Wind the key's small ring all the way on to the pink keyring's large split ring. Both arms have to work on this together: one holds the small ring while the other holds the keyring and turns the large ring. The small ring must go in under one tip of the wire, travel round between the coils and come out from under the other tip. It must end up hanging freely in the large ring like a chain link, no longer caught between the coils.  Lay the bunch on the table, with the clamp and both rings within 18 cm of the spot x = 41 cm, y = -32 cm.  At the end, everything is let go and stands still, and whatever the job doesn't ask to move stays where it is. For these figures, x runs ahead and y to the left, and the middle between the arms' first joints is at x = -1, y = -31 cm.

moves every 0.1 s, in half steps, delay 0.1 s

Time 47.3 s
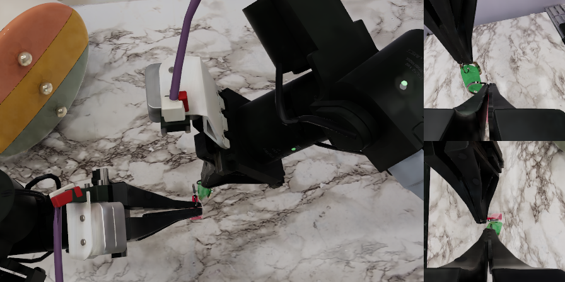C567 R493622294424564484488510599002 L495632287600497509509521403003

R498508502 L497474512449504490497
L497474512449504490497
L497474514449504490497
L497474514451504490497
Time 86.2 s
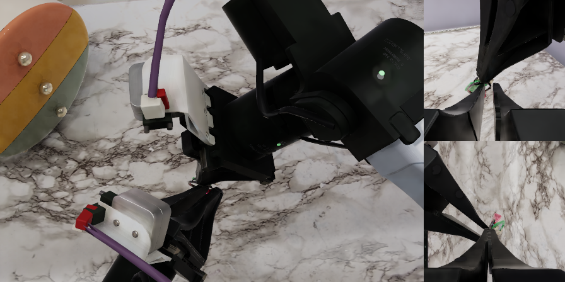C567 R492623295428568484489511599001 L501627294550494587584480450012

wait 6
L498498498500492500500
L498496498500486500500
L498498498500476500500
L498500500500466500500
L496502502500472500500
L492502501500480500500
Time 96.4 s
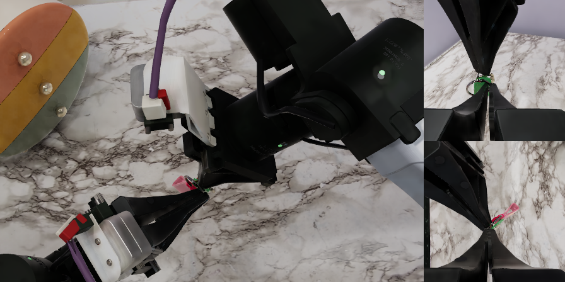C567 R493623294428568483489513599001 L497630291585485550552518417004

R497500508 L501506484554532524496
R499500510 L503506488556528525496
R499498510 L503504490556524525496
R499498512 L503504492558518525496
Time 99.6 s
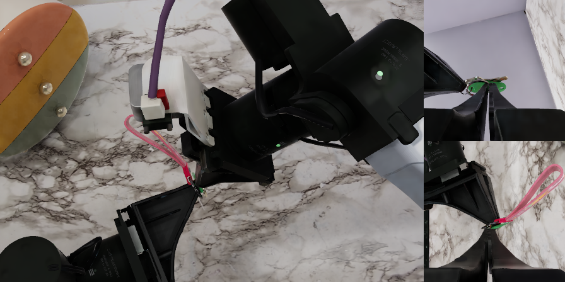C567 R492623294428567483488512599001 L494635297593510536483597517004

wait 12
L504504500
L506502500
L506502500500500500514
L504502502500500500508
L504502502500500500507
R498496496 L504500504
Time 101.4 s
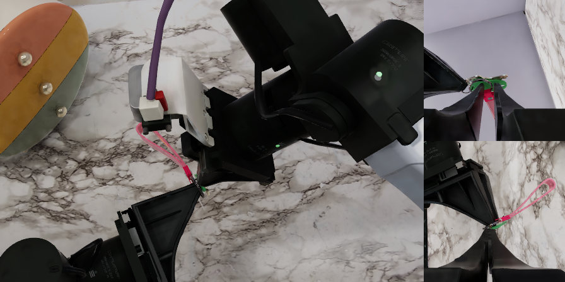C567 R492624295429569485490511599001 L494636296593510536483597517013

R496496496 L504500504
R496496496 L504500504
R496496496 L504496502
R496496496 L496492500
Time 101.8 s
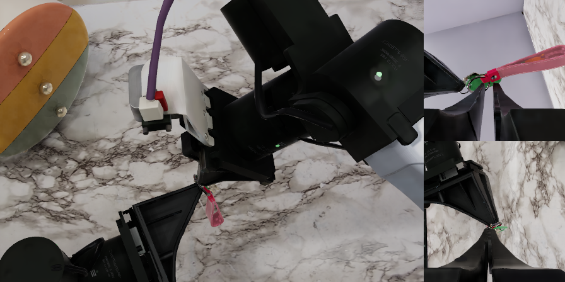C567 R493624295429569485490511599001 L494637296593511536482597516012

R496496496 L490490497
R496496496 L482486495505490488500
R496496496 L475482490508482479500
R498496496 L477470488504476470500
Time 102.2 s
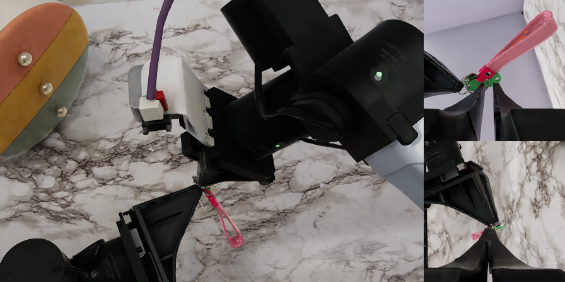C567 R492623295429568485489511599001 L493638296592510537483597515012

L481450492505472462500
L486432497503470458500
L482430501504468456500
L480446504466478445500
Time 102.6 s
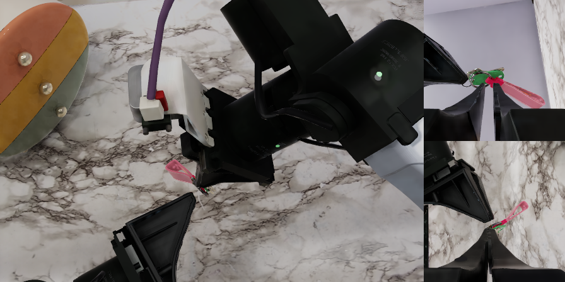C567 R492623294428568484489511599001 L493635293588498547494599514012

L479460508435490433500
L479470508406502420500
L486476505393510413500
L492484505385516412500
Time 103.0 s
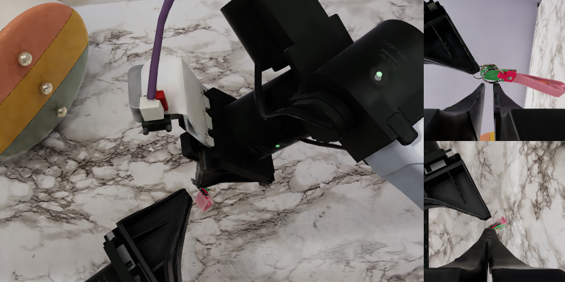C567 R492623294428568484489511599001 L492632292584488553522597487012

L495484508381518412500
L498484506379520410500
L502484500379524410500
L504482496381526408500
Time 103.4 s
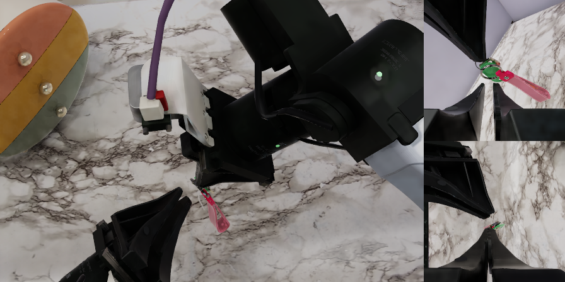C567 R492623294428568484489511599001 L492633292581485557553560440012

L504480494381526408500
L506478495381526408500
L508482495381528410500
L508482497413522433500
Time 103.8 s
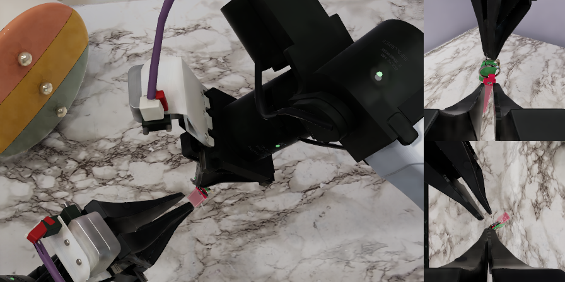C567 R492623294428568484489511599001 L493631290579484560559493420012

L506478496447516456500
L506468496478510474500
L504464500495506486500
L500466504503502492500
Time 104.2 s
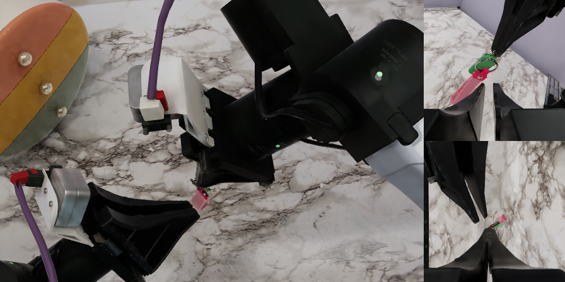C567 R492623294428568484489512599001 L494632288579486560549456425012

L500468506506502495500
L498472506508500497500
L498482504506500498500
L498490500
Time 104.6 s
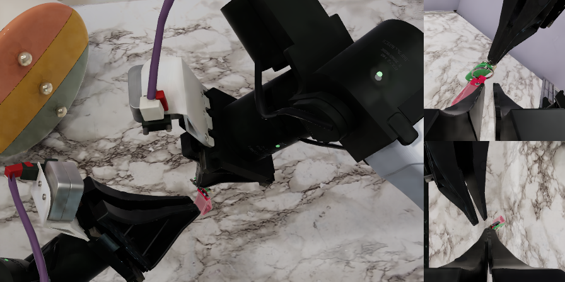C567 R492623294428568484489512599001 L494628289579484559547454425012

L498494500
hold
hold
hold
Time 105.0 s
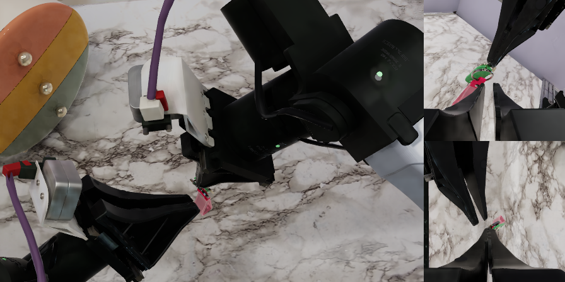C567 R492623294428568484489512599001 L494628289579483559547455424012

hold
L506496500504490498500
L510496501504480496500
L510498501504480496500
L508502501504480496500
L501510508502480498500
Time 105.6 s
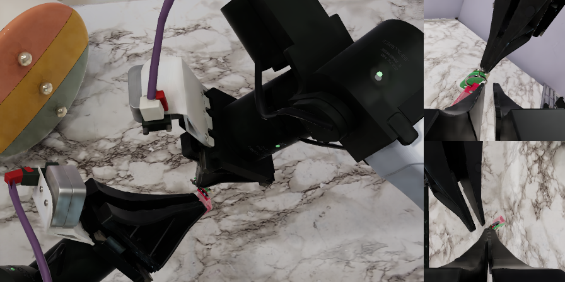C567 R492623294428568484489512599001 L496625289576480562549456425012

L501516508500484500500
L504520506498488502500
L502524504498492504500
L502526504498494504500
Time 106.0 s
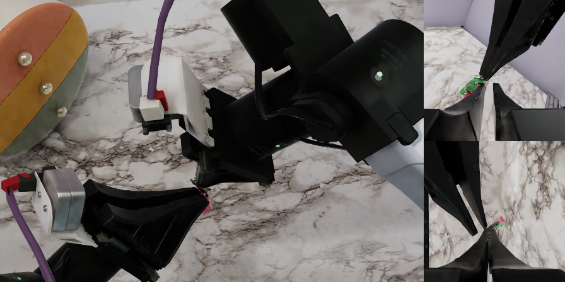C567 R492623294428568484489512599001 L496624290572477566553456427012

L502526502498496504500
L504526500498498504500
L504528500496498506500
L504530500496498506500
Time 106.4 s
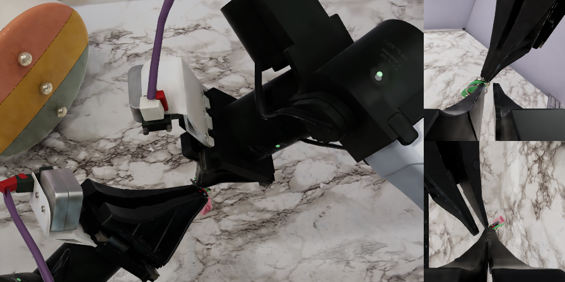C567 R492623294428568484489512599001 L496623291571476567554456428012

L504528500496498506500
L502526498496498504500
L498520498
L498510498
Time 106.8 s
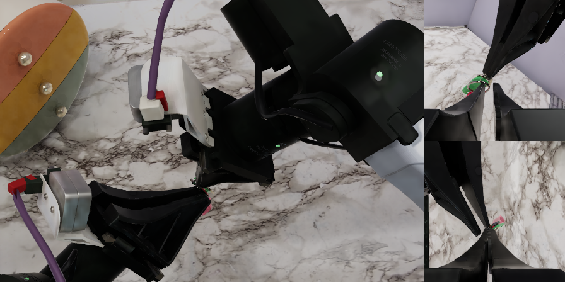C567 R492623294428568484489512599001 L497626291571479568555456429012

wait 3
L504496500
L508496503
L510496505
L511494507
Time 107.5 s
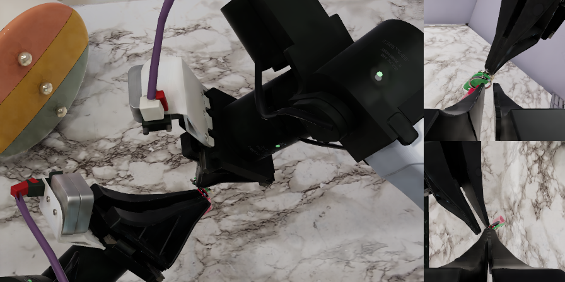C567 R492623294428568484489512599001 L497627291570480568555456429012

L507490507
L505484506
L505482506
L505480506
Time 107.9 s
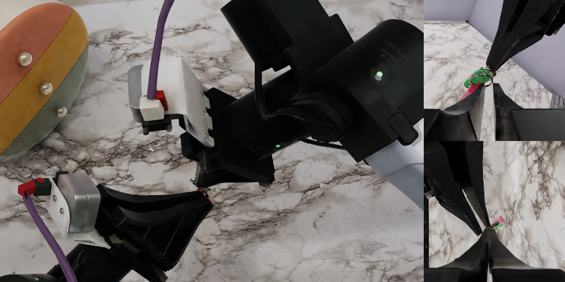C567 R492623294428568484489512599001 L498629291571481568556455430012

L505480506
L506480504
L504480504
L504486504
L502494502
hold
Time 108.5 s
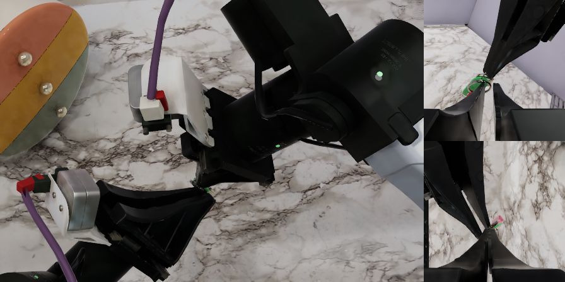C567 R492623294428568484489511599001 L498626291570479568555456429012

hold
hold
hold
hold
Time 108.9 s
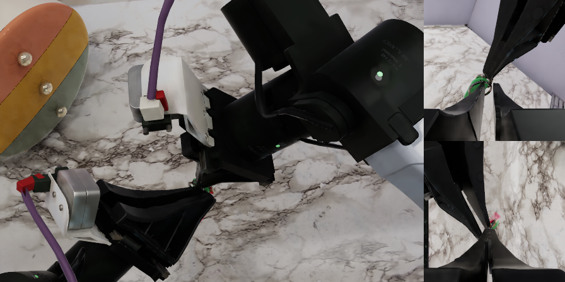C567 R492623294428568484489511599001 L498626291570479568555456429012

hold
hold
L500500500500500500488
L500500500500500500488
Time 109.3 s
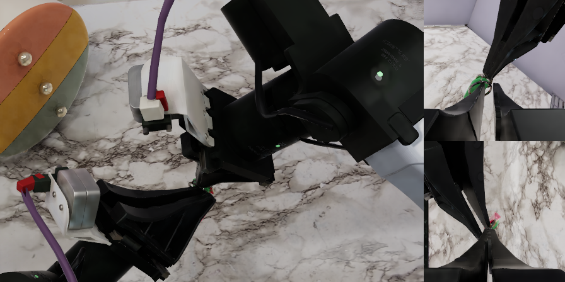C567 R492623294428568484489511599001 L498626291570479568555456429009

L500500500500500502493
hold
hold
hold
